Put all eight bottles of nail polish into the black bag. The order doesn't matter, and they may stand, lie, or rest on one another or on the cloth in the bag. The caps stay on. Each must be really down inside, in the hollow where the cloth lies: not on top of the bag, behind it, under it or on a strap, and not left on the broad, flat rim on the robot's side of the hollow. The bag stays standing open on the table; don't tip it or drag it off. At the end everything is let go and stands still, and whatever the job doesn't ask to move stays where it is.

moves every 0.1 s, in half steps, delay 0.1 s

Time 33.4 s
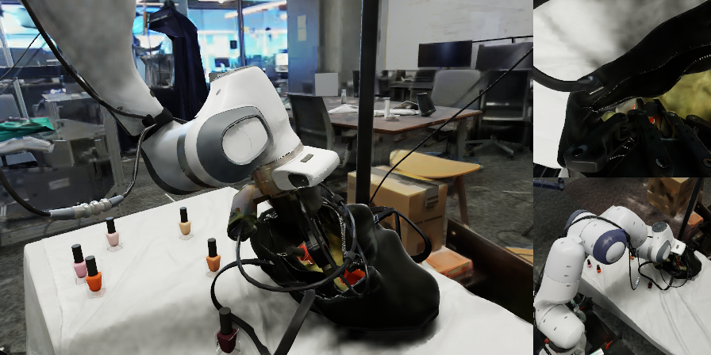C519 R525588383540592499502500600017e416463343

R498500498500500500508
hold
hold
hold
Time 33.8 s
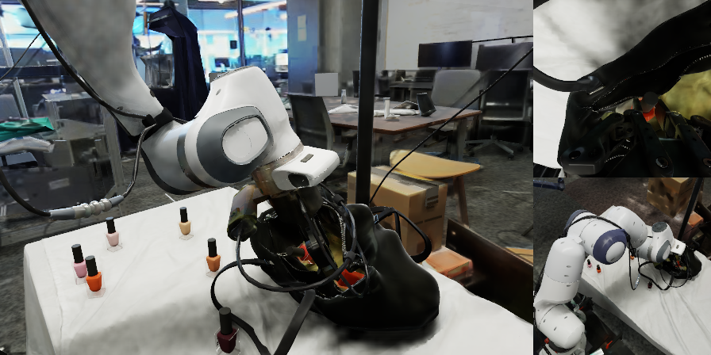C519 R525588383540592499502500600024e416463343

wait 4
R485484499
R474466502
R450454505497494505526
R428444510494488510526
R410446510488480517524
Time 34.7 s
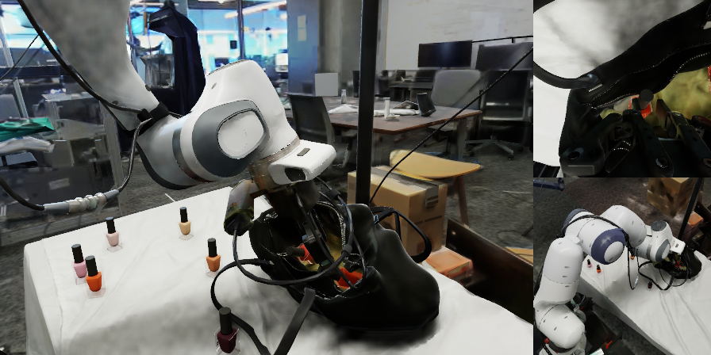C519 R523585384540592500501500600031e414461342

R400450511485474524514
R398458511482468527505
R402466510482466529500
R410474509480464531500
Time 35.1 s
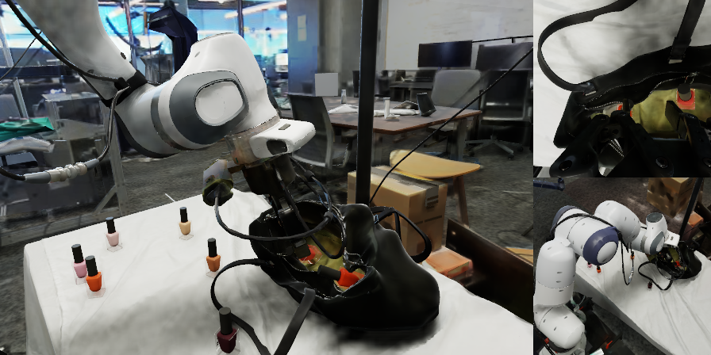C519 R511579388531595499486506599050e408454338

R416480509480464531500
R421484512480464531500
R427484515480464531500
R435484521480464531500
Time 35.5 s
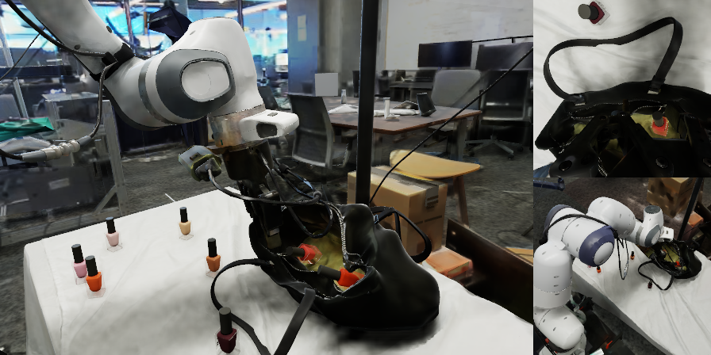C519 R498577391517598495466511593050e405451336

R440486524482464531500
R446486531482466529500
R450490534480466529500
R457496543480466529500
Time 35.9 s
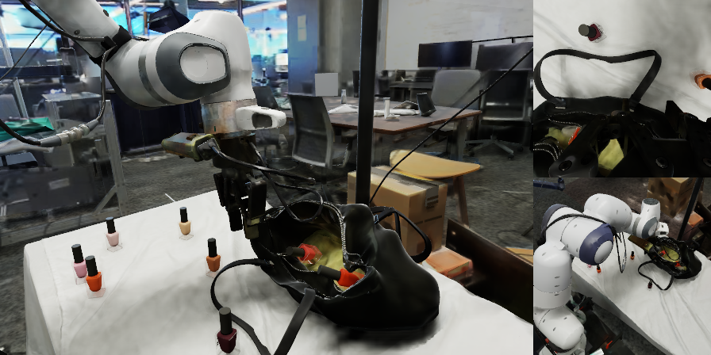C519 R488574395505599488446512584050e404451337

R465502551480464531500
R473510562480464531500
R481516570480466531500
R489522578478466530500
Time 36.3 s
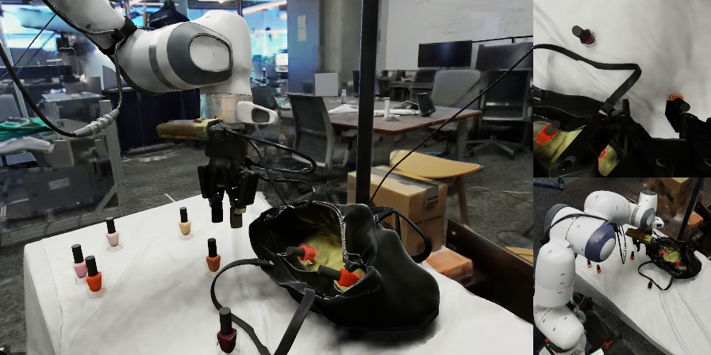C519 R480573402494598480429510570050e407455341

R496526581478466530500
R504524563482476521500
R506528554485482516500
R506526542487484513500
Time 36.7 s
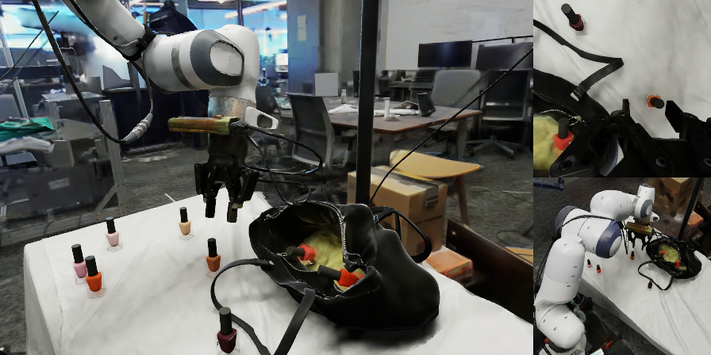C519 R477576413485595471418504557050e412464350

R502522536486486511500
R503518532486488509500
R501516524487490507500
R502516518488492503500
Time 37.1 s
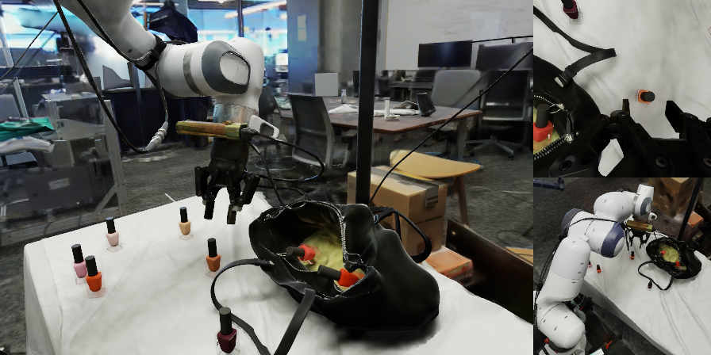C519 R475579418480592467413499550050e416472355

R501514512490494500500
R499512506490496500500
R499510504490496500500
R498510502488496501500
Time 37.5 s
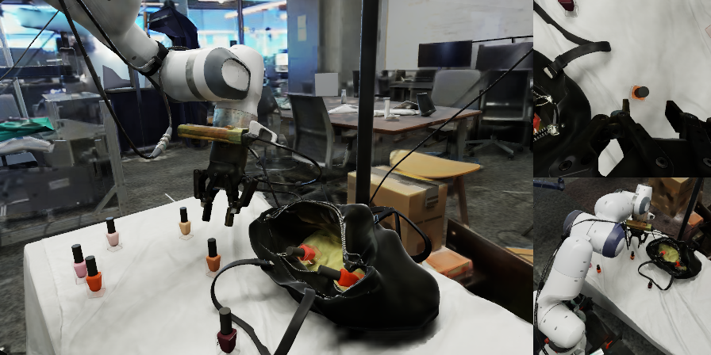C519 R473582421479592466412497547050e416475357

R502508502489496498500
R506504499489498496500
R507502496491500496500
R509500494491500496500
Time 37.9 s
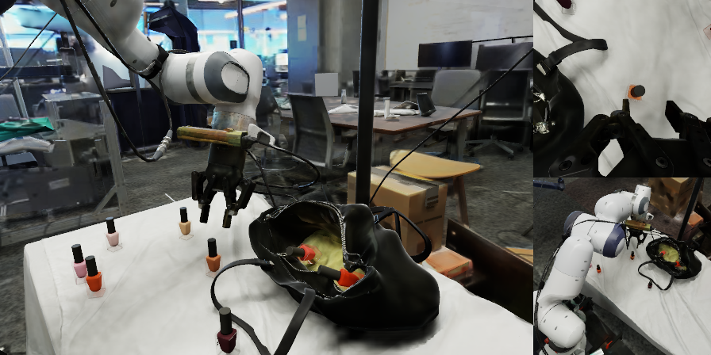C519 R472583422478591465411497546050e417477358

R511498493491500496500
R511498493491500496500
R509500496493500495500
R506502499495502497500
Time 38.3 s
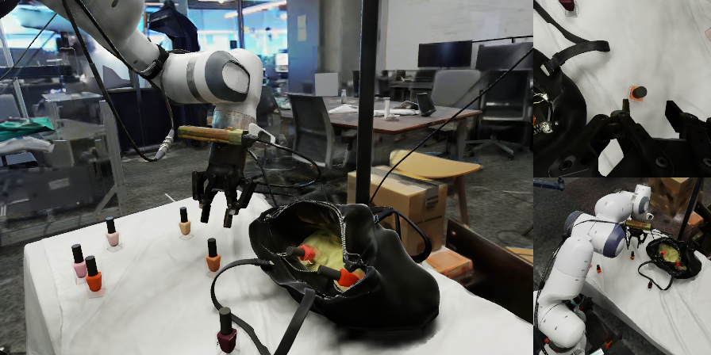C519 R473582421479590463411498545050e417477359

hold
hold
hold
hold
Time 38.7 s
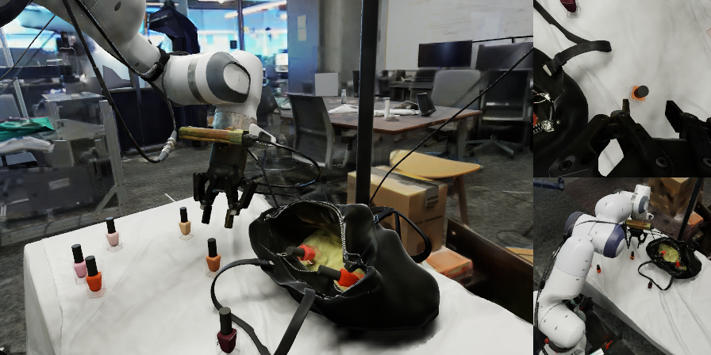C519 R473583421479590461411499546050e417479360

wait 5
R491514490
R488528482
R487530480
R488534482
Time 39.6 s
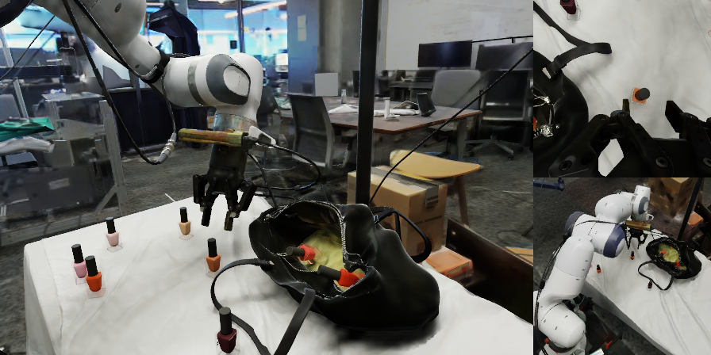C519 R473584420479589460411500546050e417479360

R490532484
R491530486
R493526485
R493518489
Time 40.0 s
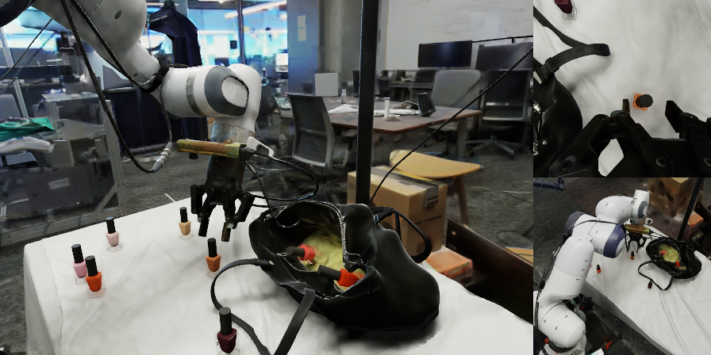C519 R471589418479589460411500546050e417479360

R495516489503500497488
R495516489503500497488
R495516489503500497490
R495518489
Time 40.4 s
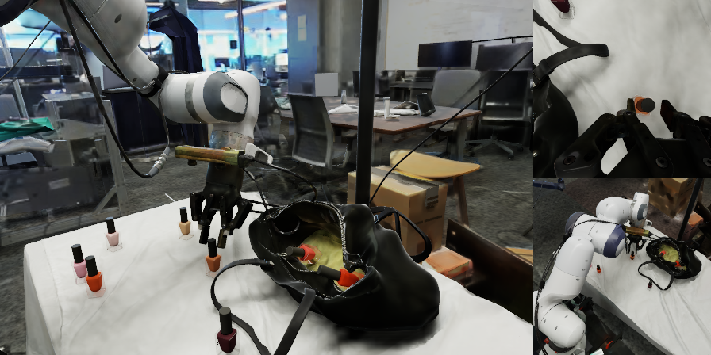C519 R471592417479589459411500546038e417479359

R496512491
R499508494
R499504496
R499502496
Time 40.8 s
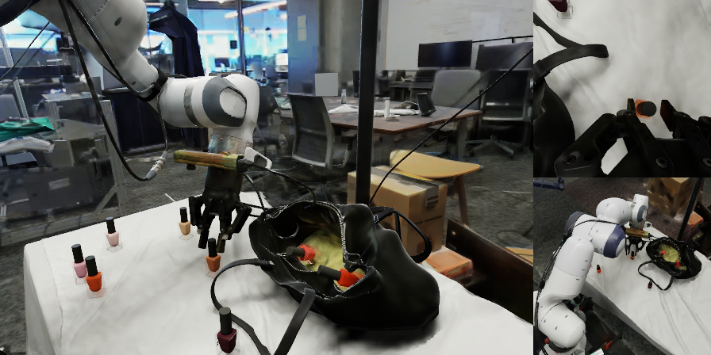C519 R470593416478589459411500546038e417479359

R499502496
R499502496
R499500494
R499496494
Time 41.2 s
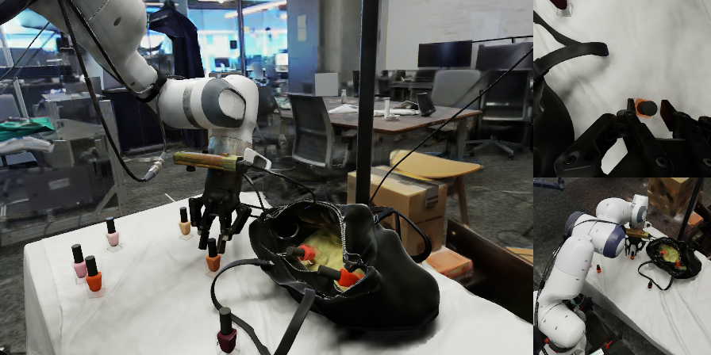C519 R470594416479589460411500546038e417478359

R499496496
R498496498
hold
R498502502
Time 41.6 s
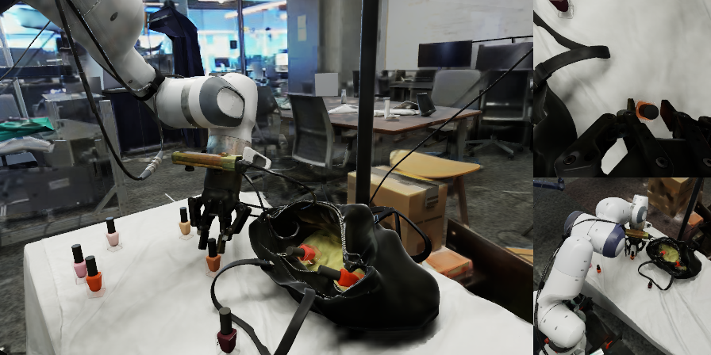C519 R470593415480590461411501546038e417477358

R499502504
R501502504
R501502504
R500502502
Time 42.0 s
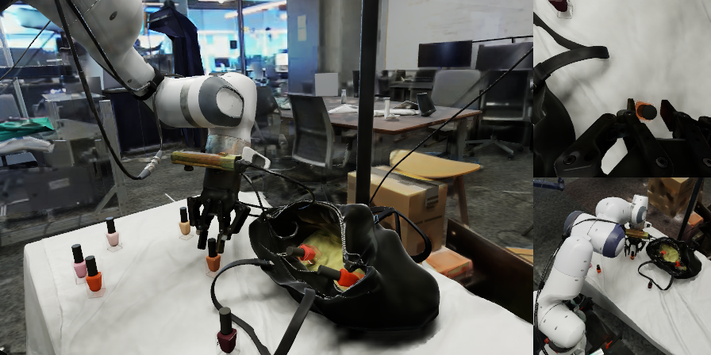C519 R470593415480590461411500546038e417476358

R502502502
R502502502500500500462
R502502502500500500462
R500502502500500500464
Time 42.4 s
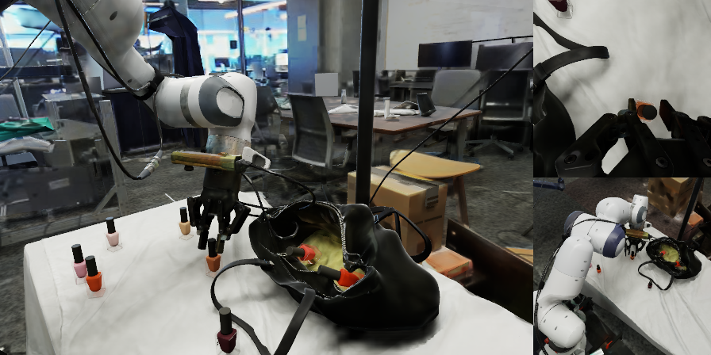C519 R470593415480590461411500546031e417476358

R501502504500500500474
R501502504500500500483
R500502502500500500483
R502502502500500500483
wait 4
R504486499
R503468495
R508442480508504492490
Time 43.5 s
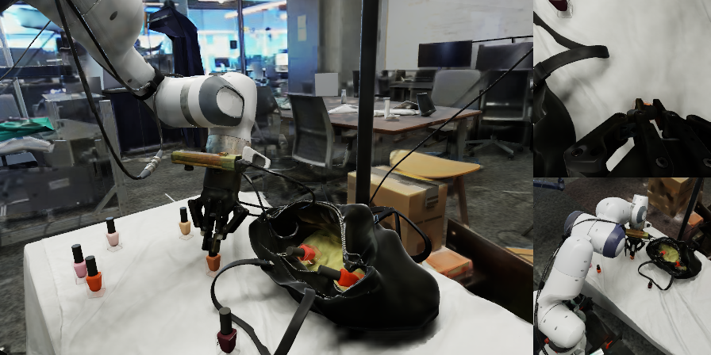C519 R470593415480590461411500546017e417476357

R510416463515510486490
R510402444524514480490
R504398429530518477490
R496406419533520474490
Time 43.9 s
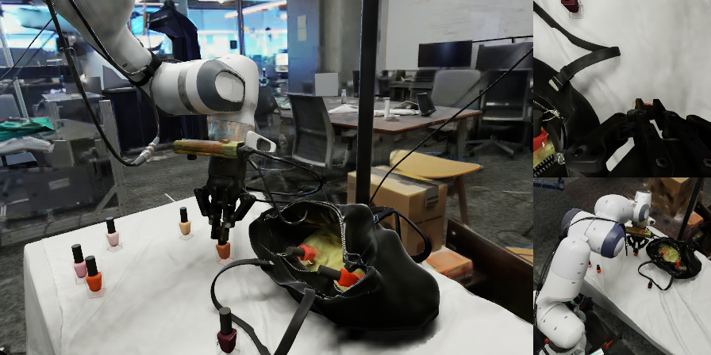C519 R476585414486594469413503550017e414469352

R489416416535522473490
R491430416537524473490
R496438419537524473490
R506450421537524473490
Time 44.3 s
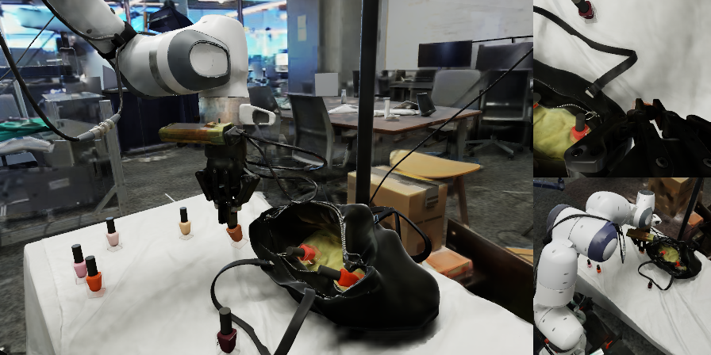C519 R481574406499599487419507559017e406454340

R515458423537524473490
R523472423537524475490
R530482423537524473490
R540498431537522473490
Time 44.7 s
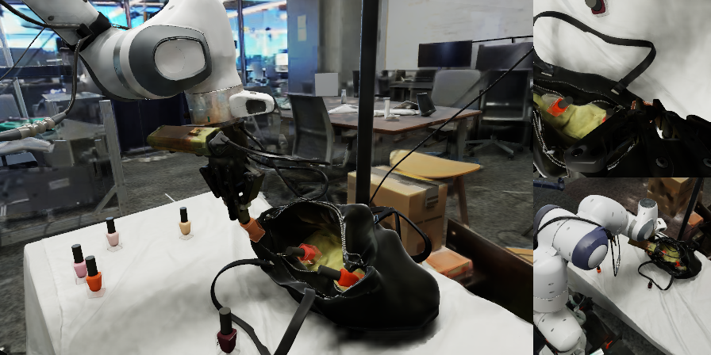C519 R488569398514599506428506569017e399446330

R546510440535520473490
R553522453531518476490
R560532466528516477490
R563542481521512483490
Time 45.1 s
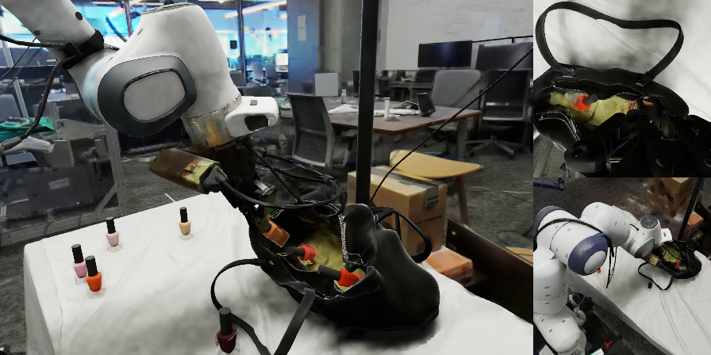C519 R497571391529594521437502578017e400446327

R568550491514508489490
R563554506507504494490
R563550516503500495490
R547534518
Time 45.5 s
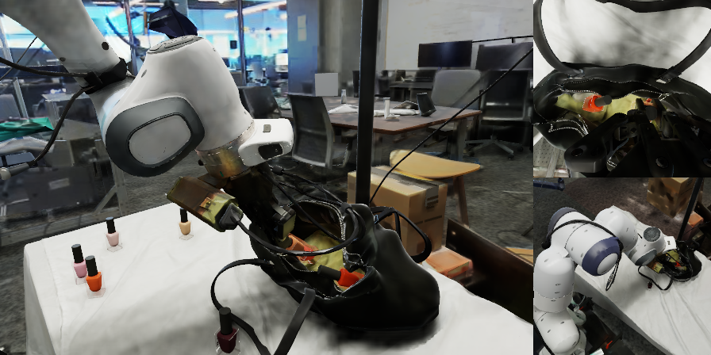C519 R506578389535590525441500581017e408450329

R542530521
R536526521
R531520518
R526518517
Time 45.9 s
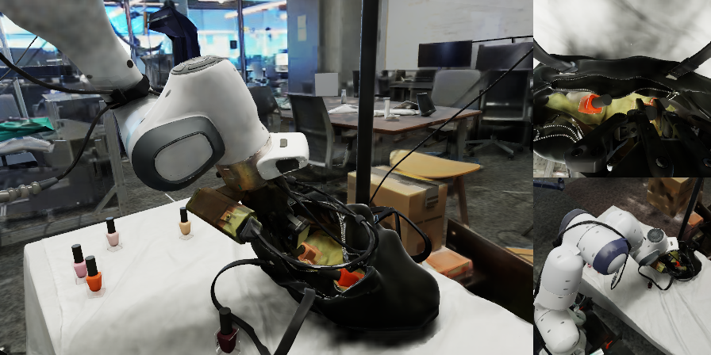C519 R511583393535590526441499581017e414455331

R525516513
R523514509
R520512506
R518510506
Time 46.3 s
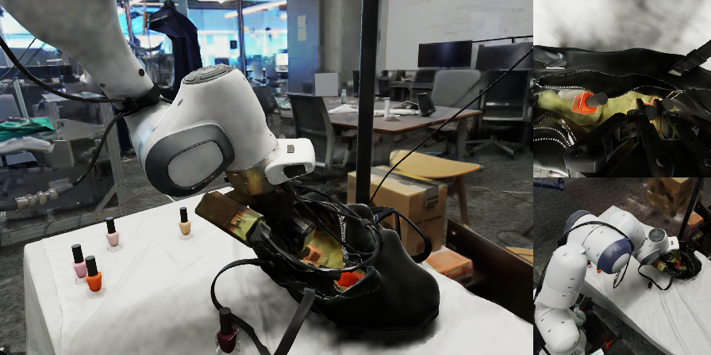C519 R513586396535590527441499580017e417458334

R518508506
R518508506
R515506503
R512504497
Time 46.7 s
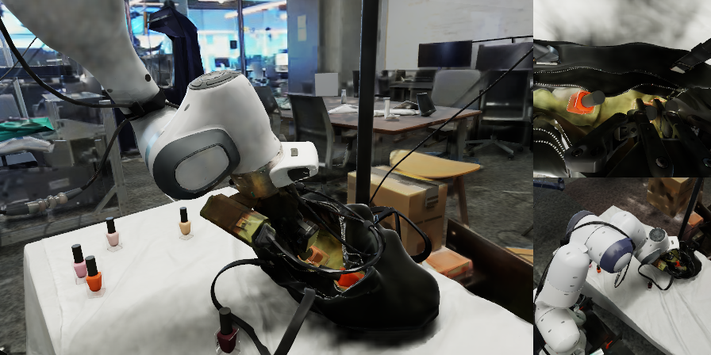C519 R514587398535590527440499580017e418460335

R509500496
R507498494
R506496492
R506496492
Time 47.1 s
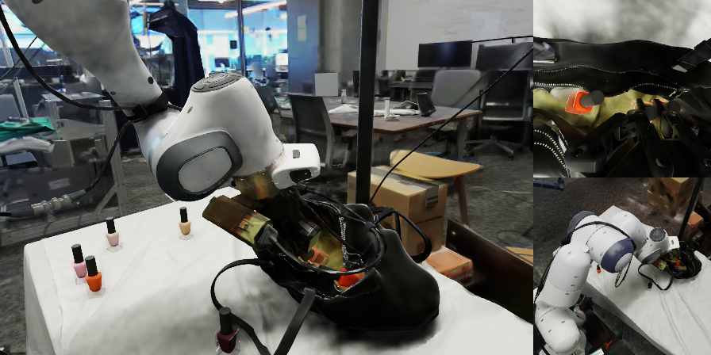C519 R515588398535590527440499580017e419461336

R505496493
R501498496
hold
hold
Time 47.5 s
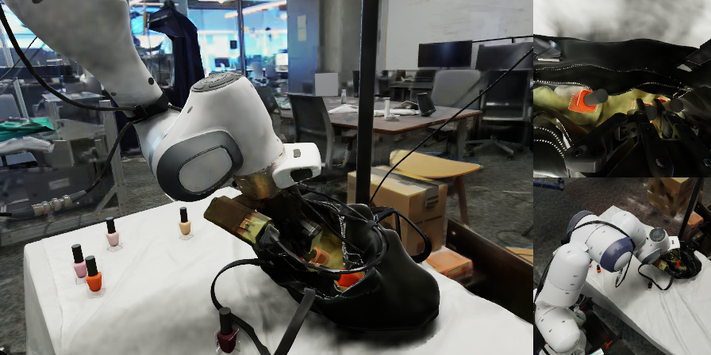C519 R516588398536590526440500580017e419461336

hold
hold
hold
hold
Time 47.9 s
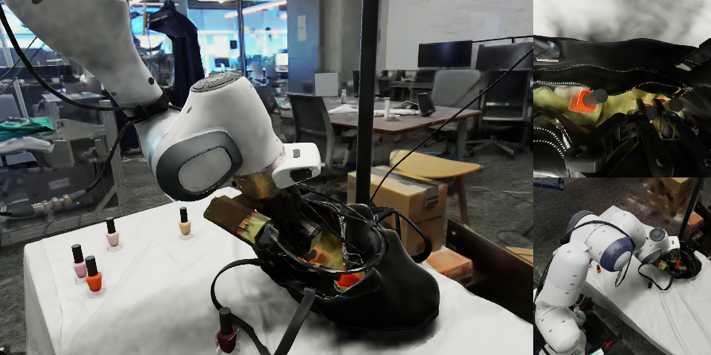C519 R516588398536590526441500581017e419461336

hold
hold
hold
hold
R498498498500500500514
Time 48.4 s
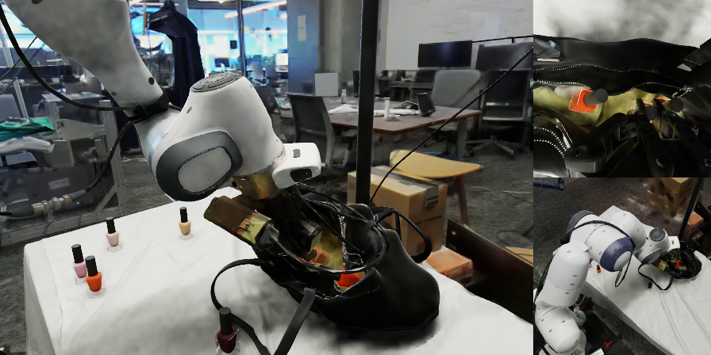C519 R516588398536590526440500580017e419461336

R498498498500500500507
R500498498500500500507
hold
hold
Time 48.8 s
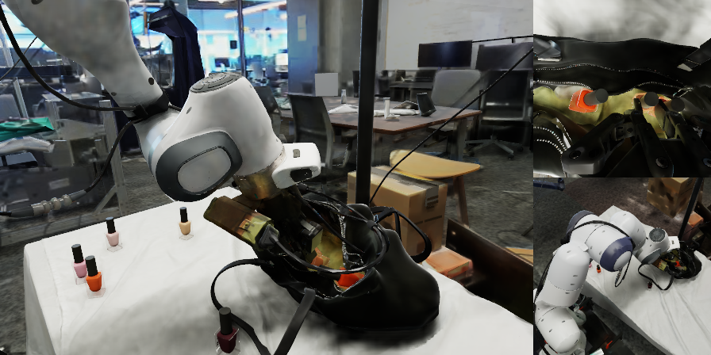C519 R516588398536589526440501580024e418461336

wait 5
R488482494
R479464490
R460446487499502504527
R443436484496502509527
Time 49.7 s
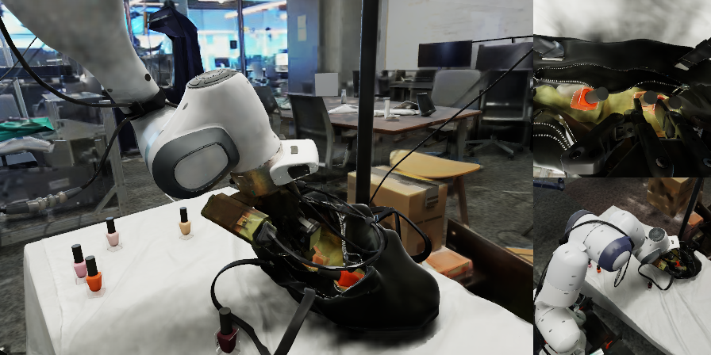C519 R515585397537589526440501580025e416459336

R424440489493504516524
R409448496490504519515
R400464504488506521506
R397476507487506524500
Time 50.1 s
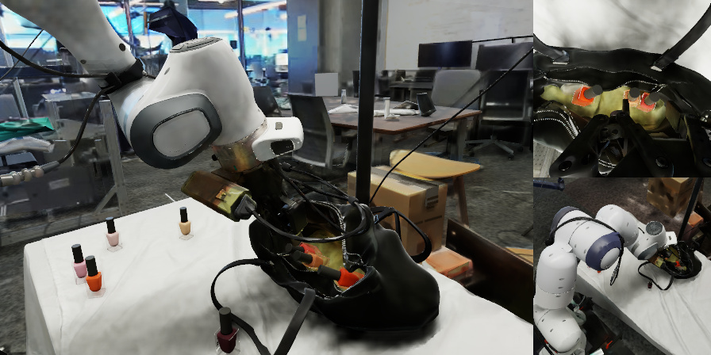C519 R506577396532592524440500580051e408452333

R399490509485506524500
R404498510483508524500
R408504511481508525500
R411508514481508525500
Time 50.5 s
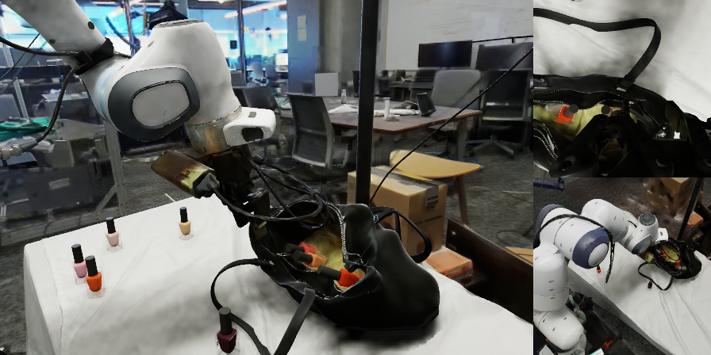C519 R490575399520596518442497581051e400447333

R415508515479508525500
R417506515479508525500
R420502518477508526500
R423500522477508526500
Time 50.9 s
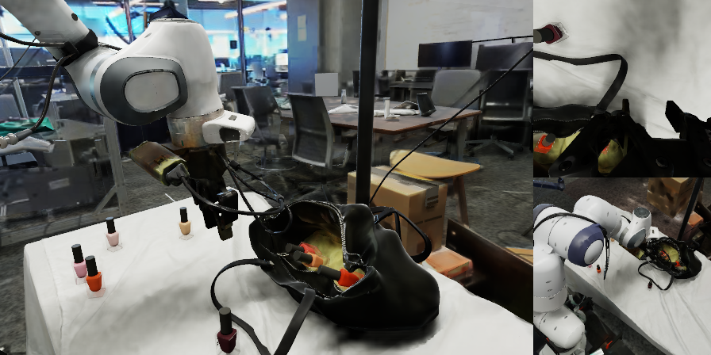C519 R476577402507599510444496583051e397446334

R424498526478508528500
R424498528478508528500
R425502530478510528500
R425506532478510528500
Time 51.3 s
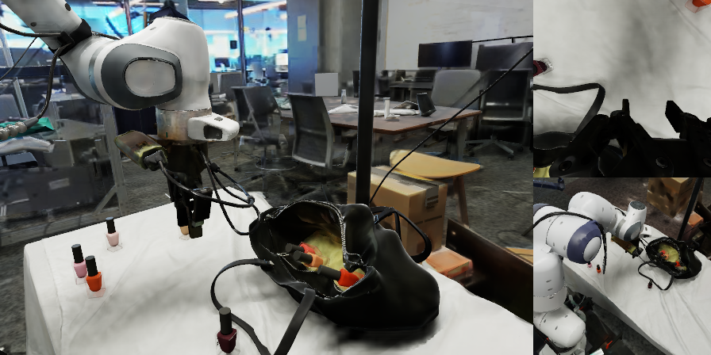C519 R462577404492600500446496584051e395446335

R424510534478510530500
R424514536478510530500
R427518537478510528500
R427518537478510528500
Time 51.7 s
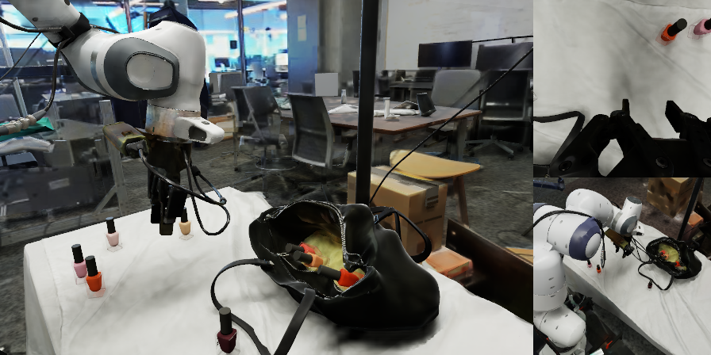C519 R448577407478597491448496586051e395447338

R427518537478510528500
R427518537478510528500
R427518537479510525500
R425518538479510523500
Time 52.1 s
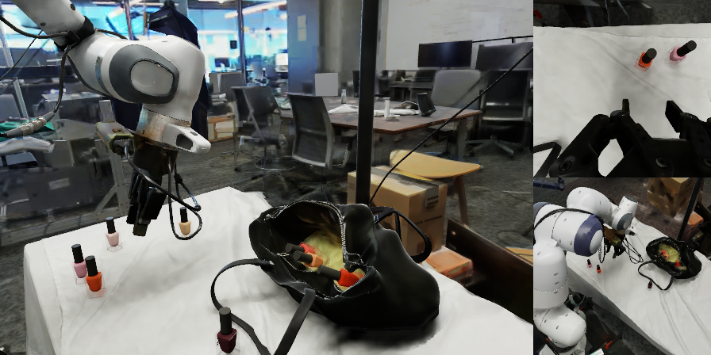C519 R435578411464592484451496587051e396450342

R424518536478510521500
R428518535480508521500
R451514528485508514500
R458514524486506511500
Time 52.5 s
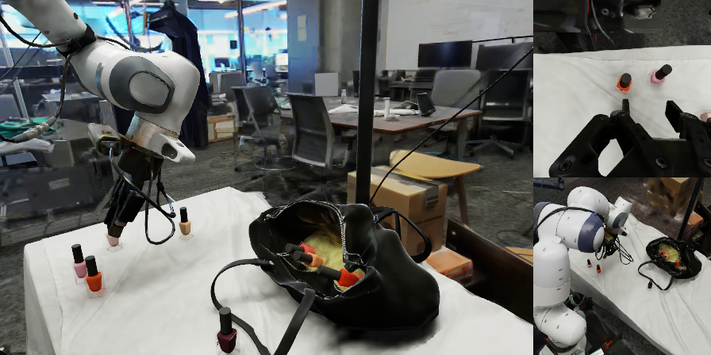C519 R422580414454586479453496588051e398453347

R464512521486506509500
R464512521486506509500
R470512519487506507500
R475512518489506507500
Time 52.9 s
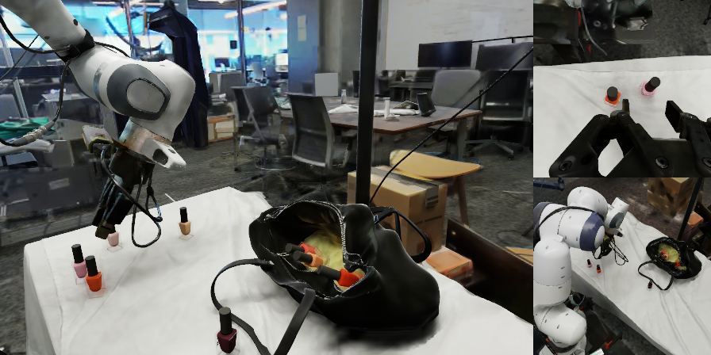C519 R415581416449583476454497589051e398454349

R481512515489506505500
R482510512489506505500
R484510512490506502500
R485510514490506502500
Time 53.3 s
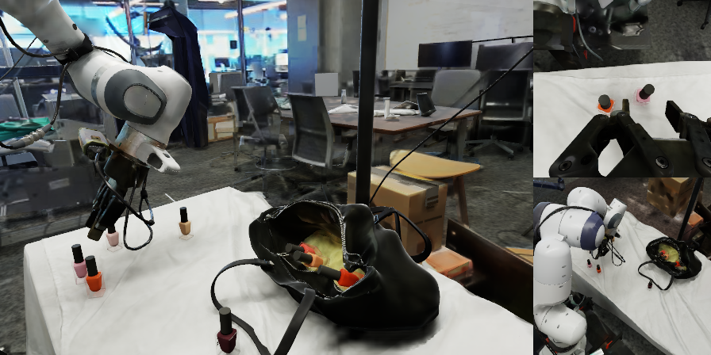C519 R411582417447581475454497589051e398455350

R484510512490506502500
R488508511490506502500
R494508510490504502500
R497506507492504500500
